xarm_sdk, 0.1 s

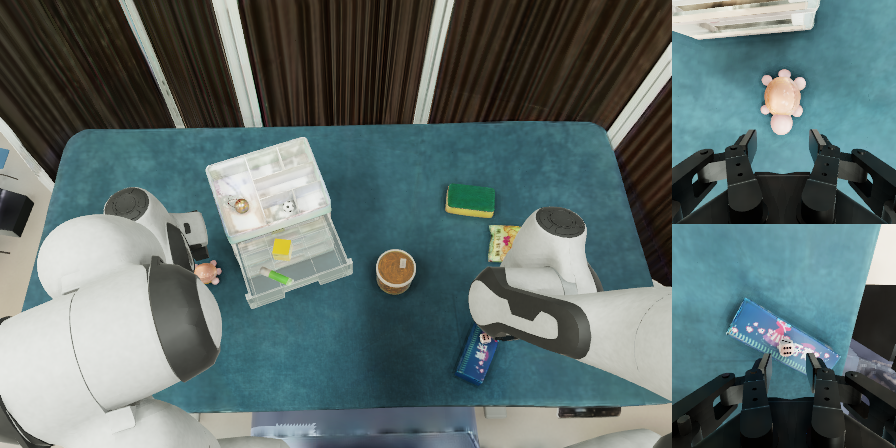R 294 -224 116, -17 6 -98, -98 -14 16, 34. L 416 412 91, 10 3 -99, -95 -30 -11, 50. Camera -15 56 1129, 46 3 -89, 2 -100 -2
right.set_servo_cartesian([293.6, -224.1, 115.5, 170.9, 4.9, -82.7])
right.set_gripper_position(337)
left.set_servo_cartesian([415.7, 411.8, 91.4, -173.9, -0.1, -72.3])
left.set_gripper_position(500)

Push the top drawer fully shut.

right.set_servo_cartesian([294.5, -221.2, 114.9, 171.0, 5.0, -82.6])
right.set_gripper_position(336)
left.set_servo_cartesian([415.7, 411.8, 91.3, -174.0, -0.1, -72.3])
left.set_gripper_position(497)
